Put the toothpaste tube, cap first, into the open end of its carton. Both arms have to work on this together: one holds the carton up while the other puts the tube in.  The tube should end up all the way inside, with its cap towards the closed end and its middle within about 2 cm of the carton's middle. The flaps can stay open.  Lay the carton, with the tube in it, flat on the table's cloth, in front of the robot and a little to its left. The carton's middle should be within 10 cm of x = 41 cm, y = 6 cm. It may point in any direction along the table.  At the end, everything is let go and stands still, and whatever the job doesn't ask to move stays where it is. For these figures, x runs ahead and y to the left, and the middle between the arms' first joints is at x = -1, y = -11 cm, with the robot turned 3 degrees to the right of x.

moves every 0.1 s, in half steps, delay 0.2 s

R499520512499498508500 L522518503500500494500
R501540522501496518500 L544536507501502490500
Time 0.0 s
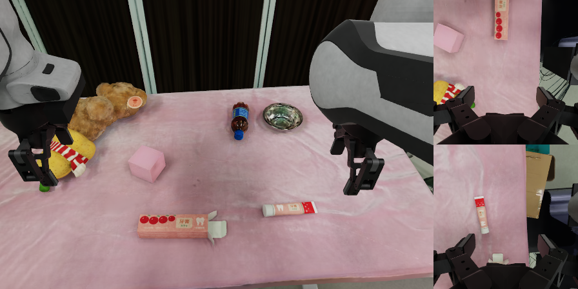C547 R557610332501600496497497400085e555522217 L431607336502600500503500400085e431523216

R500562532501494522500 L566556508499502486500
R500582538498494526500 L580572509497502486500
R495592540496494524500 L586582510495502486500
R492574532495494518500 L568566508495500490500
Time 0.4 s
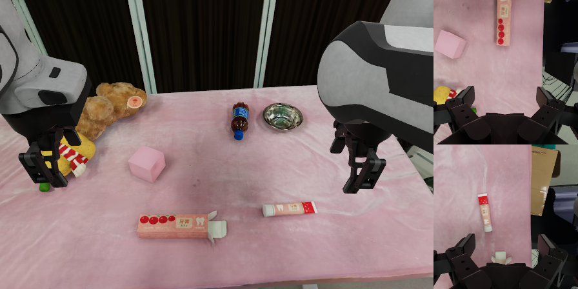C547 R558613335495600499498499400085e556521220 L436609337506600502502502400085e430523217

R490572531495494518500 L566566508495500490500
R488572533497494520500 L568566508497500490500
R490576537499494522500 L575574511497500488500
R494564532497494518500 L562562506497498492500
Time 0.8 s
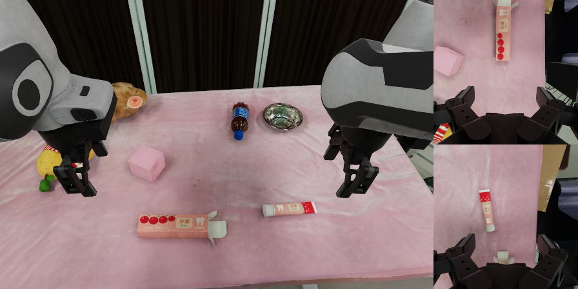C547 R558623339487599498500498400085e558518229 L445618338511599501501501400085e429520223

R496570530497494516500 L562566504495498492500
R494572534497494518500 L566570506495498490500
R493578540499494520500 L574578509497500488500
R496564534497494516500 L560566504497500492500
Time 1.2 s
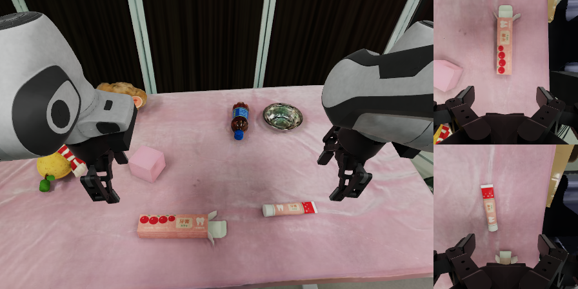C547 R558631343479598498503498400085e560516239 L453626339516599502501501400085e428518229

R500568536497494516500 L558572504495502492500
R498572538497494516500 L560574506495502490500
R497580542499494518500 L566582508497502488500
R500568534499496514500 L552570503497504492500
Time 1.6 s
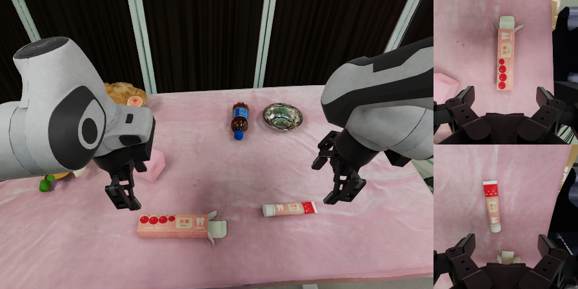C547 R557640346470595497505499400085e561515251 L462635341521598501501501400085e429516238

R502568532497496512500 L548570503497504492500
R502562530497496512500 L542564503497504492500
R500556528499496512500 L540558505499504492500
R500552526499496512500 L536552506499502492500
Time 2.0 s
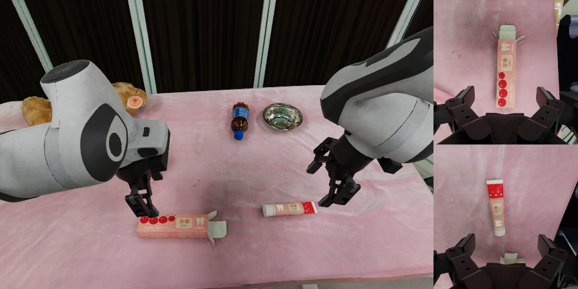C547 R557648350463593496507499400085e561515262 L469644341525597501501501400085e430515248

R501546522499496510500 L532546506498502494500
R499540520499496510500 L526540508498502494500
R499534516499496510500 L522534507499504492500
R497530514499496512500 L520530507499504492500
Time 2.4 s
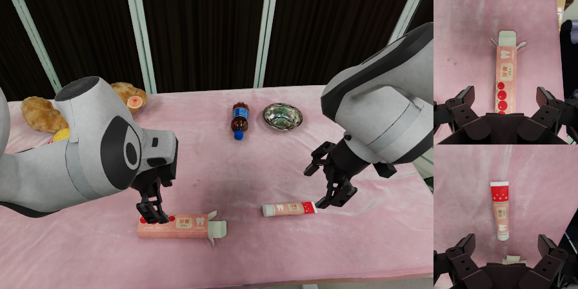C547 R558654352458591496508499400085e560517271 L474650341529596501501501400085e433514255

R497528512499496514500 L518530507499502492500
R497528510497496514500 L518530507498502494500
R499528510497496514500 L518530507498502494500
R501524508497496510500 L514526507
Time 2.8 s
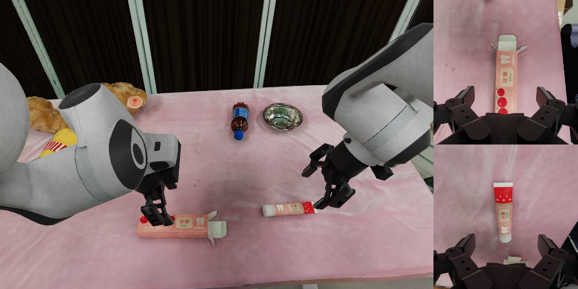C547 R557657353455589496509500400085e560518276 L476652342532595501500500400085e434515259

R501518508497498508500 L510520507
R502514506500498506500 L506516506
R500510506 L506514506
R500510504 L504512504
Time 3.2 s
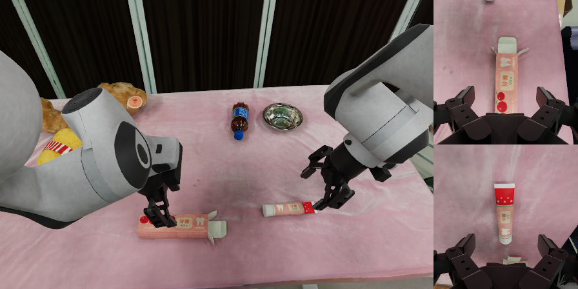C547 R557659354452588495511500401085e560519279 L477654342534594500500500400085e435515262

R500510504 L504514504
R502510502 L504512504
R502508502 L504510502
R502506502 L502506502
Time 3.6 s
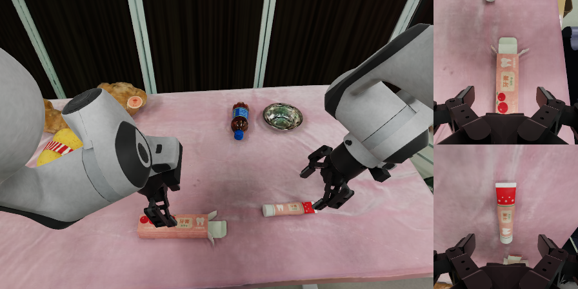C547 R557659354451587495511501401085e560519280 L477655342534594500500500400085e435515263

hold
hold
hold
R498496498 L500496498
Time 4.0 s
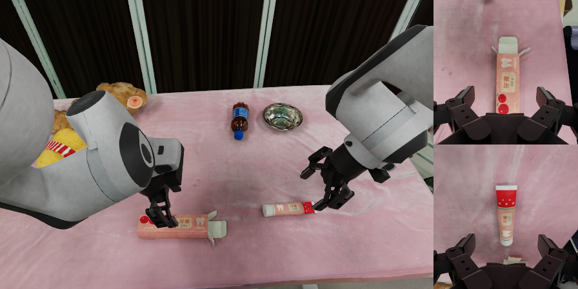C547 R558661355450587495511500401085e560520282 L478656343534594499499500400085e436515265

R498496498 L500496498
R498496498 L500496498
R498496498 L500496498
R498496498 L500496498
R498496498 L500496498
R498496498 L500496498
R498520500500500500471 L512524495500500500485
R500542500500500500471 L525548492500500500485
R500546498500500500473 L525554490500500502487
R502560498498498498489 L519570489
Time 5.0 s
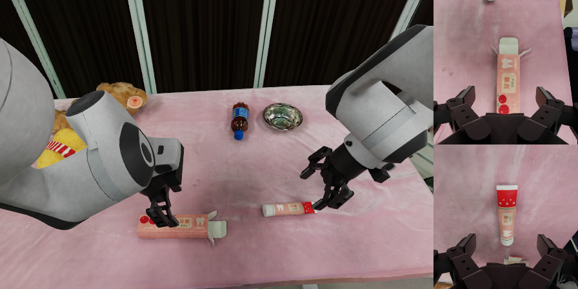C547 R557661355450586495511501401075e560520283 L479656343535594500500500400077e437516266

R506564500 L510574495
R506562504 L506570500
R505558508 L506564506
R505546510 L508550507
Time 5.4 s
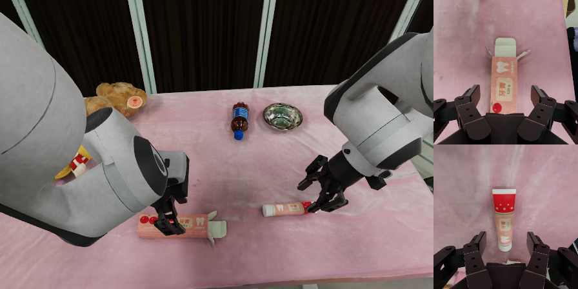C547 R557666354448585495511501401056e559522287 L481664341535594501500501400070e440517271

R505540510 L508542507
R507534511 L508536507
R507532511 L506532506
R507532511 L506532504
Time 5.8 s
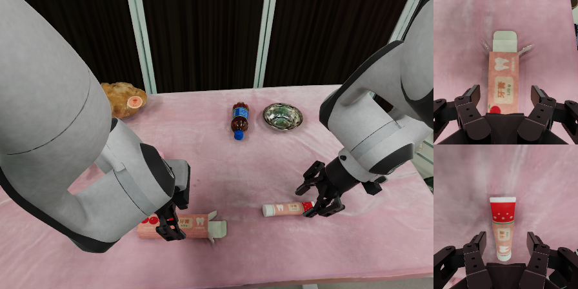C547 R557671354449586494512500401056e559524291 L481670341535594500500500400070e444519277

R507532511 L506532504
R505532508 L506532504
R505534508 L506530504
R505528508 L504526504
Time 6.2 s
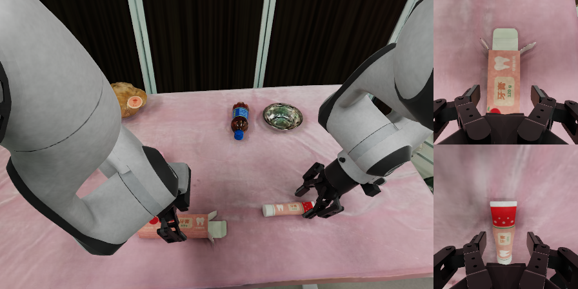C547 R557673354449586494512500401056e558525293 L481672341535594500500500400070e446520280

R507524509 L504520504
R507520509 L504516504
R507518509 L504514504
R505518508 L504512504
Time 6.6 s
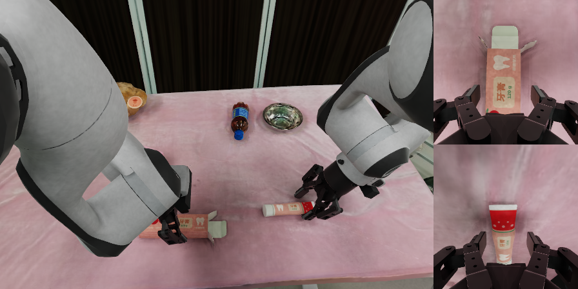C547 R557674354449586494512500401056e558526294 L481674341534594500500500400070e447521282

R504516506 L504512504
R502512504 L502512504
R502508502 L500510504
L498506504
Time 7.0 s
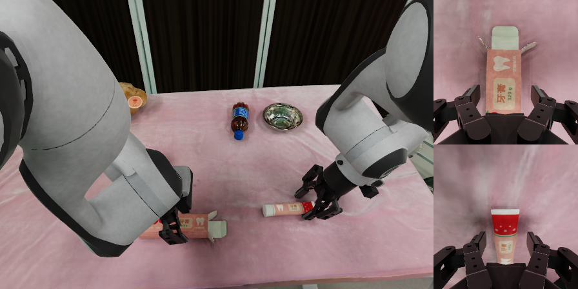C547 R557676355450586494512500401056e558527295 L482675341534594500500500400070e447522283

hold
R500496500
R500496500 L500496498
R498496500 L502496498
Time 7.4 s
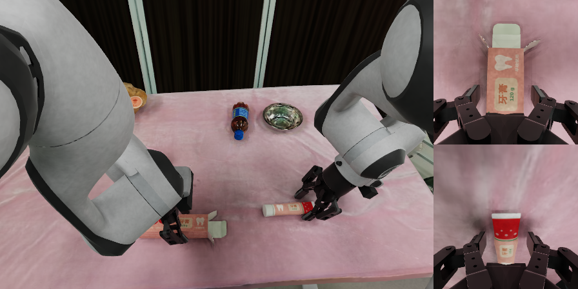C547 R558677355450587494512500401056e558528297 L481676342534594499500499400070e448523285

R498496500 L502496498
R498496500 L500496498
R498496500 L500496498
R498496500 L500496498
R498496500 L500496498
R498496500 L500496498
R498496498500500500460 L500496498500500498460
R498496498500500500460 L500496498500500498460
R500496498500500500460 L500496498500500500460
R500496498500500500461 L500496498500500500460
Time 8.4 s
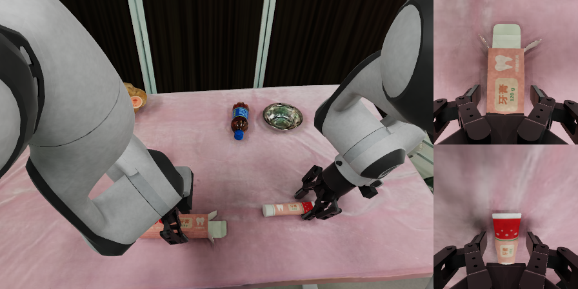C547 R558677355450587494512500401046e558528297 L482676342534594500500500400060e448523285

R498498498500500500470 L500496498500500500460
R498498498500500500470 L500496498500500500460
R498498498500500500470 L500496498500500500460
hold
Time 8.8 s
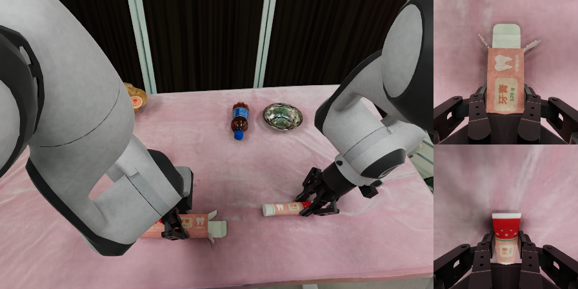C547 R558677355450587494512500401030e559528296 L482676342534594500500500400043e448523285

hold
L498500496
L498500496
R500478498500502498490 L500480496499500492490
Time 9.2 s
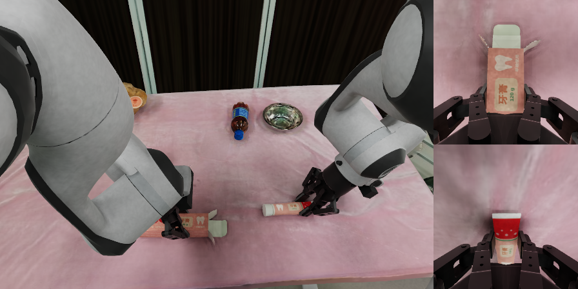C547 R557677355450587494512500401030e559527296 L482676342534594500500500400043e447522284

R500456498500502494490 L500458498499498482490
R498416498501504492490 L502418500500496474490
R496384494499504490490 L498386504502496470490
R493360491499504490490 L493362508504496468490
R487350487499504490490 L491352509504496468490
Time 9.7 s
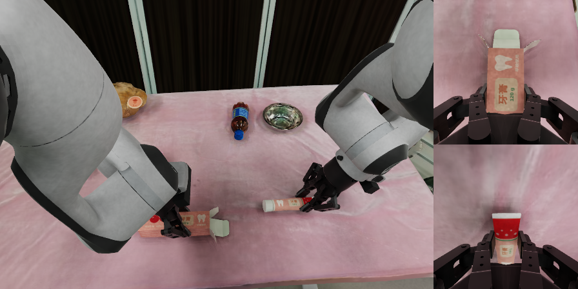C547 R557671356452587495511501401030e559525291 L483671342541591499501499400043e444520279

R479362483499504492490 L492384524502496472490
R475378482496504494490 L494420538500496474490
R475402480494504494490 L495458546497496480490
R465420484494502494490 L495490550495498482490
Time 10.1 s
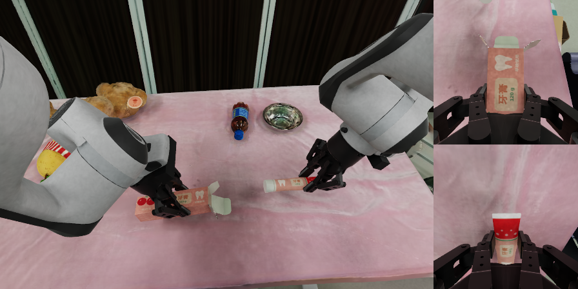C547 R555651358456590498509503400030e559517273 L483651345555583503503502400043e435515265

R455430487495502492490 L498506554497498482490
R449440489495502492490 L498516556499498482490
R435458490493502489490 L499522546499500486490
R425474487493502489490 L500524536499500492490
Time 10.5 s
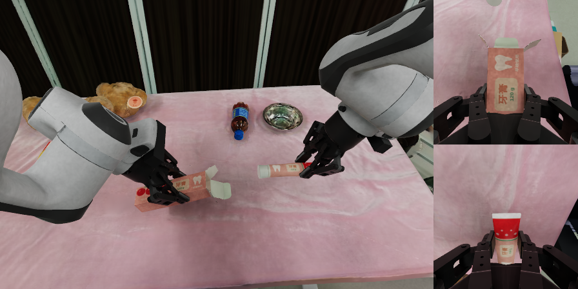C547 R549637358457590499508503400030e560515261 L483645349563577504505501400043e433515263

R423488487495502490490 L500522530
R451498489495502492490 L500518526
R462508492497502492490 L501514522
R470512494497504492490 L501514522
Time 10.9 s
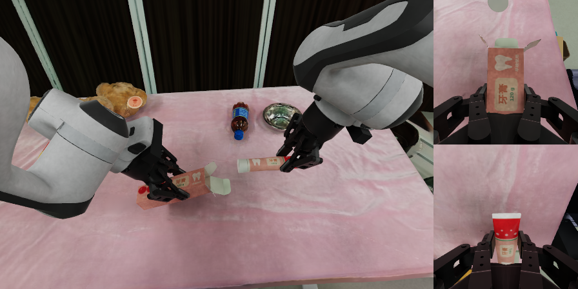C547 R537632357459591498508502400030e559515256 L483646351566575504505500400043e434516267

R470516496499504492490 L499514520
R468514498499504492490 L497512514
R472514498499504492490 L499508508
R482510501498504494490 L500504502
